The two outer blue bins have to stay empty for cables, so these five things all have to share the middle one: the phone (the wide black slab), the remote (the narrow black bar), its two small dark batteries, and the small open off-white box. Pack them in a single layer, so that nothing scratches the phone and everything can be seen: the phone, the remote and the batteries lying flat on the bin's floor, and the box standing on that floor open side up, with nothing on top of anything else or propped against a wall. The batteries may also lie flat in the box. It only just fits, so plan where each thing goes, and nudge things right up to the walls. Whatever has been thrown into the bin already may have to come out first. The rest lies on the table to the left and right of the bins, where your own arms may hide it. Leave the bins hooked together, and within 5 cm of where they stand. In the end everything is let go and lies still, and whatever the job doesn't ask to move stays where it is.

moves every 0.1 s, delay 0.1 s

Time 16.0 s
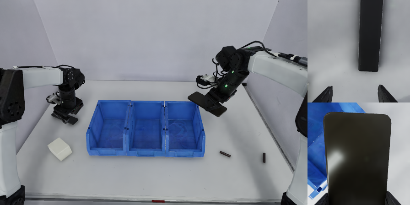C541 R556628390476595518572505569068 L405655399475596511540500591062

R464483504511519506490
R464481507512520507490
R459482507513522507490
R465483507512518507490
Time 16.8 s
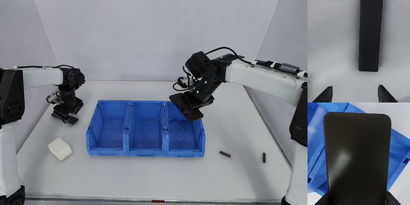C541 R534629385479594528588505548068 L405655399475596511540500591062

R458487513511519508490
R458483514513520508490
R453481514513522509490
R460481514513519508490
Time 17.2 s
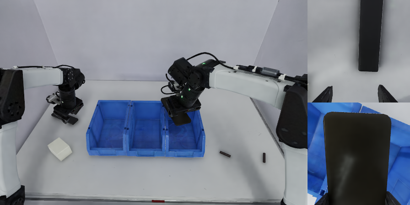C541 R522632383483593532593505536068 L405655399475596511540500591062

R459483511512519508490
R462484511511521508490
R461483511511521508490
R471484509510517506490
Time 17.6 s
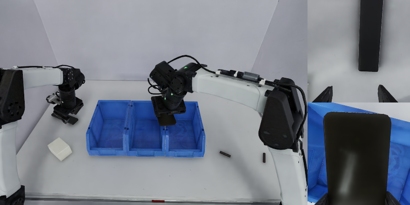C541 R509632383484591538597508523068 L405655399475596511540500591062

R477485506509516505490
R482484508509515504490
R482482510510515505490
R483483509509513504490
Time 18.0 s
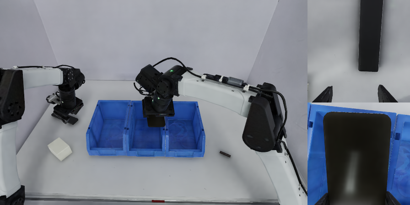C541 R501633382486590541599509513068 L405655399475596511540500591062

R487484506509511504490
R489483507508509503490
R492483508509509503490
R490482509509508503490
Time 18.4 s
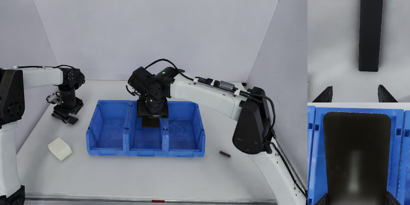C541 R497634382488590542599510507068 L405655399475596511540500591062

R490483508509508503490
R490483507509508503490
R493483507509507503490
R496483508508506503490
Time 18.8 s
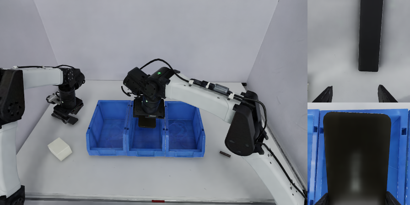C541 R494634382489590543599511503068 L405655399475596511540500591062

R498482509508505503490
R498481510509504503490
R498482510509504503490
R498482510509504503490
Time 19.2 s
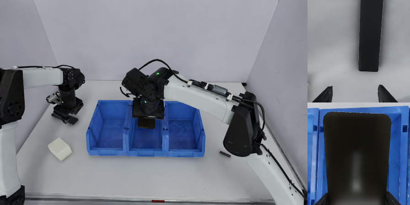C541 R494634381490590543599511501068 L405655399475596511540500591062

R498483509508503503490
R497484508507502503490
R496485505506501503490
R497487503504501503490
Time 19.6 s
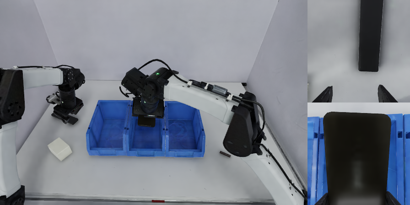C541 R494633383491588547599511499068 L405655399475596511540500591062

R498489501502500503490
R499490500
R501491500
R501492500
